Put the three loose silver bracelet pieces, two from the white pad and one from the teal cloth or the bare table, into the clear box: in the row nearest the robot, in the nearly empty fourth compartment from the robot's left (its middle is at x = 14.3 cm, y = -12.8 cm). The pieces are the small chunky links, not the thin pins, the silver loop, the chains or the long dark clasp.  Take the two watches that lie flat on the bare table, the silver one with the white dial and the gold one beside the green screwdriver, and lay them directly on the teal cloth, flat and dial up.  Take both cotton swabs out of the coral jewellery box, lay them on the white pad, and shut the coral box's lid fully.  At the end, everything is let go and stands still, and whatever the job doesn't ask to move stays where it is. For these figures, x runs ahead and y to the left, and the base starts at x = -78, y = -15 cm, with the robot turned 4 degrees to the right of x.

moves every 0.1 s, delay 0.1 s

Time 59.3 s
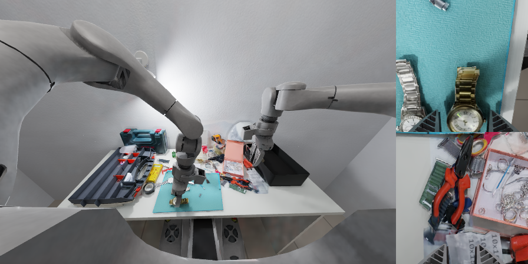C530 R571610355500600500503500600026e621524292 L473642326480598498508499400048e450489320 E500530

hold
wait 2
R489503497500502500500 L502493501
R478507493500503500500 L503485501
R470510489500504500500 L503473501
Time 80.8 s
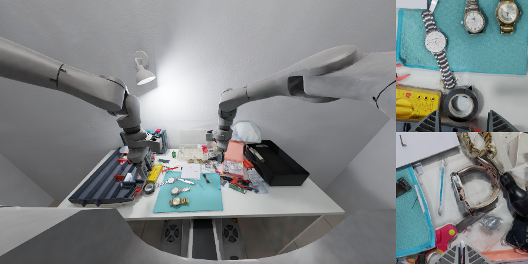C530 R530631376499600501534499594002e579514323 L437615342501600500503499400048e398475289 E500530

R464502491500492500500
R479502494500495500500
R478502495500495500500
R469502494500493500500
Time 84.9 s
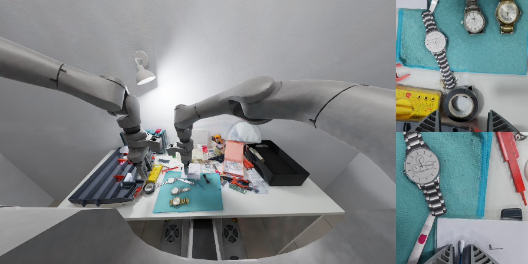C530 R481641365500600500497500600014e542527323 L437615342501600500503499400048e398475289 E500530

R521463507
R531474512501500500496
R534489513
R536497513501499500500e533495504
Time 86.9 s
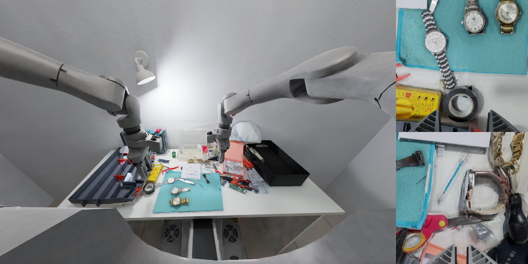C530 R535631381500600500490500600010e583515322 L437615342501600500503499400048e398475289 E500530

R522497510
R521501508500499501500e513507495
R523504509e513510495
R522507506
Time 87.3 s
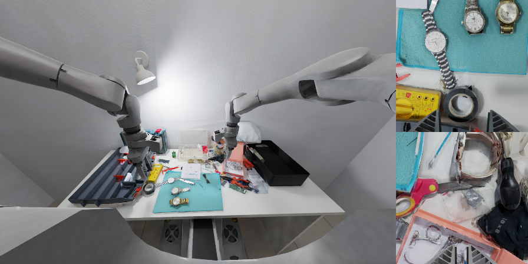C530 R546631386500600501488499599010e588515320 L437615342501600500503499400048e398475289 E500530

R514505504
R507509501
R502512500
R501512500
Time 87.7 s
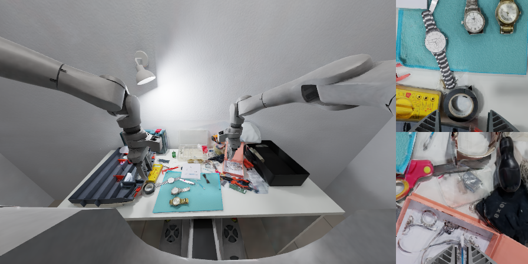C530 R550634387499600500488500599010e590518319 L437615342501600500503499400048e398475289 E500530

R501510501
R501508501
R500505501
R500505501
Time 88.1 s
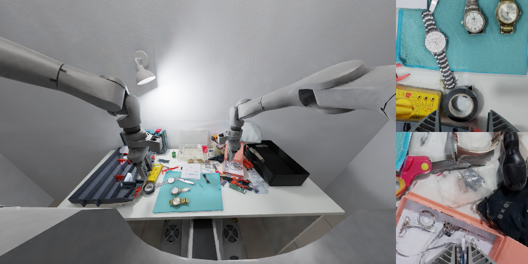C530 R551638387499600500488500599010e590521319 L437615342501600500503499400048e398475289 E500530

R500506501
R499507501
R499506501
R500503501
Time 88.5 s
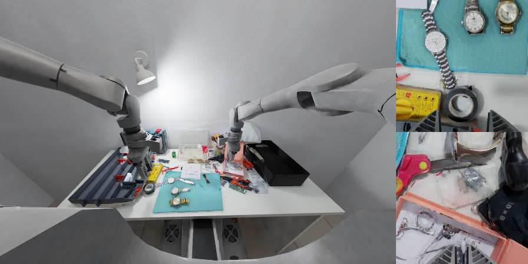C530 R551640387499600500488500599010e590522320 L437615342501600500503499400048e398475289 E500530

hold
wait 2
R500502502
R500505502501499500500
R500507501
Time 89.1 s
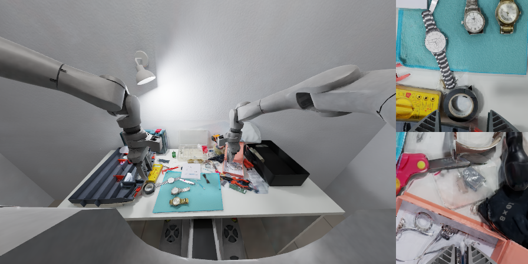C530 R551641387499600501488499599010e589523320 L437615342501600500503499400048e398475289 E500530

R499507500
R499505500
R500504500
R500502500
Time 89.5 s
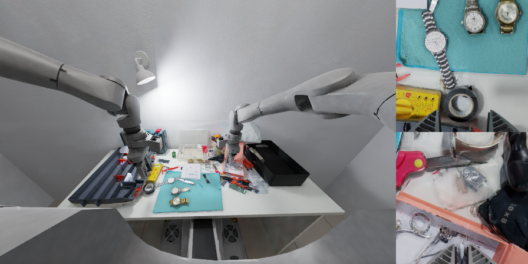C530 R551644387500600501488499599010e589524320 L437615342501600500503499400048e398475289 E500530

hold
hold
hold
hold
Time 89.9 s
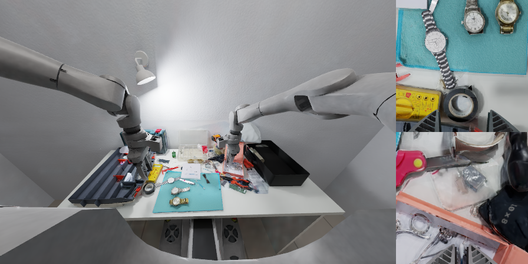C530 R551644387499600501487499599010e589524320 L437615342501600500503499400048e398475289 E500530

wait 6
R500500500500499500495
R500500500500499500495
hold
hold
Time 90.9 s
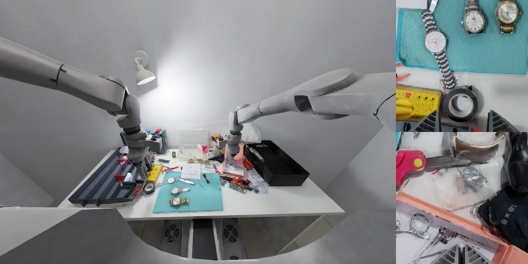C530 R551644388499600501487499599002e589524320 L437615342501600500503499400048e398475289 E500530

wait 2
R500494500
R500488500
R500476500
R501467501
R501476502
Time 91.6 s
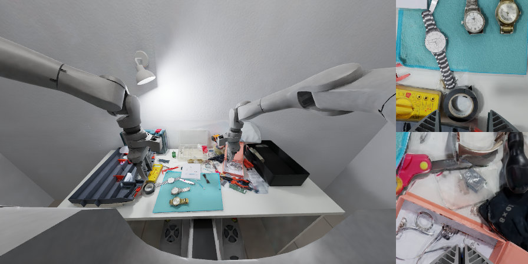C530 R551639387499600501486499599002e590521319 L437615342501600500503499400048e398475289 E500530

R500490501
R500497499
R500498499
hold
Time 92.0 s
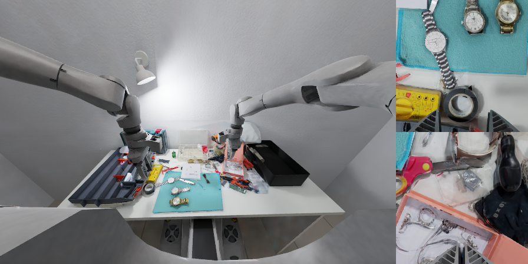C530 R551635388500600501486499599002e591518319 L437615342501600500503499400048e398475289 E500530

hold
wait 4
R489494499
R478488498501501500500
R467490498502502500500
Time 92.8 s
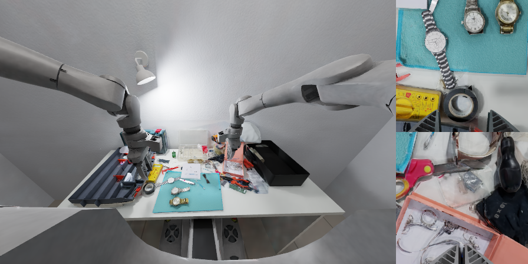C530 R549633387500600501487499599002e590518319 L437615342501600500503499400048e398475289 E500530

R464496499
R462500498502501500500
R475502498
R475502497501501500500
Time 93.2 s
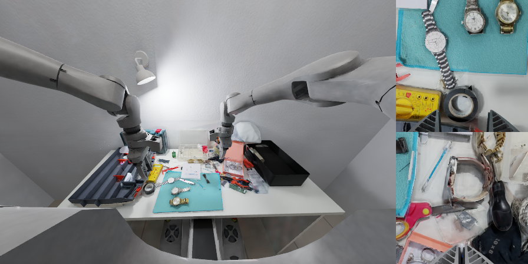C530 R536631386500600503490497599002e583517322 L437615342501600500503499400048e398475289 E500530

R467501497502502500500
R462502497
R475503497501501500500e484511504
R474502498501502500500e483512503
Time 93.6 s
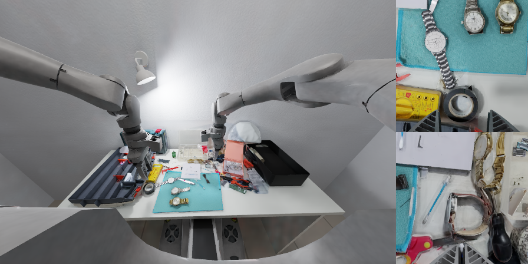C530 R524631385499600505492495600002e576518324 L437615342501600500503499400048e398475289 E500530

R469503496501502499500
R462503496502501500500
R473503497
R475503497501501500500
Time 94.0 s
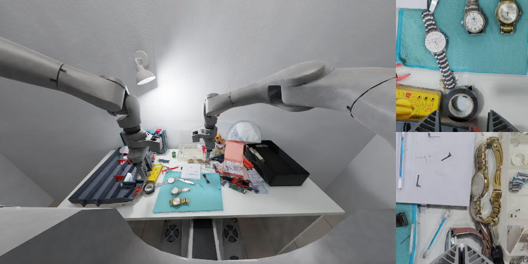C530 R512631384500600506495494600002e567522325 L437615342501600500503499400048e398475289 E500530

R467501498502502500500
R461501496502502500500
R473502496
R473503497501501500500
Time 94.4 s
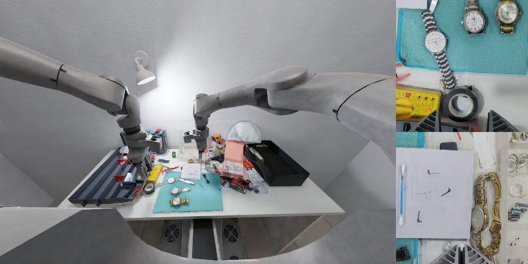C530 R500631383500600508498492600002e558524325 L437615342501600499503499400048e398475289 E500530

R466502497502502500500
R460502495
R473502496501501500500
R477508496
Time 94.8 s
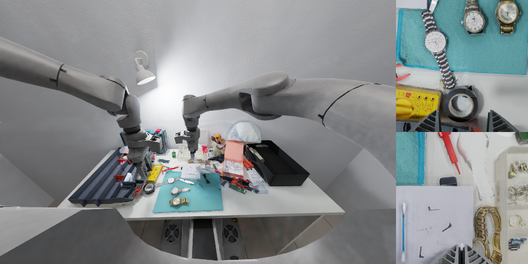C530 R489631382501599510500490599002e547527324 L437615342501600499503499400048e398475289 E500530

R479512498501501500500
R478513497
R486509498
R493511499
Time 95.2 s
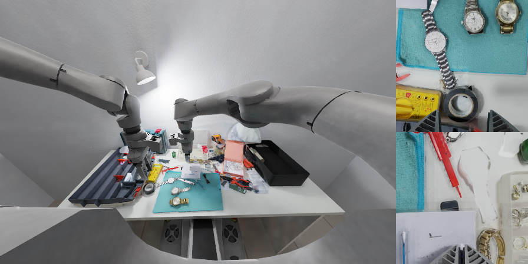C530 R481634382501599511502489599002e538532321 L437615342501600499503499400048e398475289 E500530

R497513500
R498513500
R498511500
R498509500e500512497
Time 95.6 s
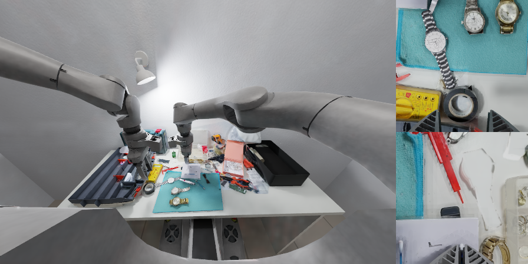C530 R480638382501599511502489599002e536535320 L437615342501600499503499400048e398475289 E500530

R498507501e500511498
R500509498
R500508500
R498507499
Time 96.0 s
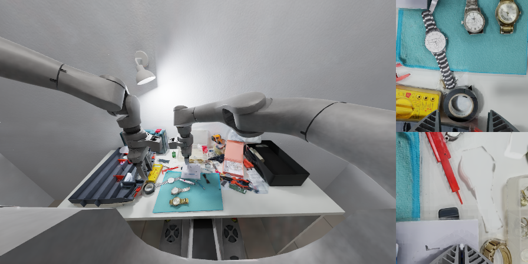C530 R480640382501599511502489599002e536538319 L437615342501600499503499400048e398475289 E500530

R499505500500500501513
R499503501501500501513
R498502501501500500509
R499501499
